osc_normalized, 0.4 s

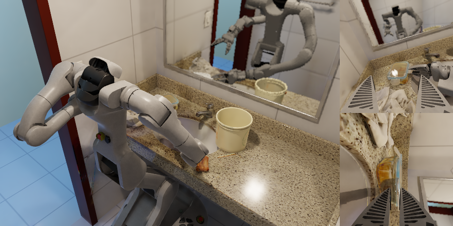R 559 167 61, 66 74 -13, 6 12 99, 23. L 366 252 215, 94 -2 -35, -12 -96 -26, 119. Camera -623 -839 1087, 63 53 -56, 64 -77 0

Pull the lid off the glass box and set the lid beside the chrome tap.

[0.053, 0.007, -0.003, 0.020, 0.062, 0.382, 0.60, 0.000, 0.000, 0.000, 0.000, 0.000, 0.000, -0.99]
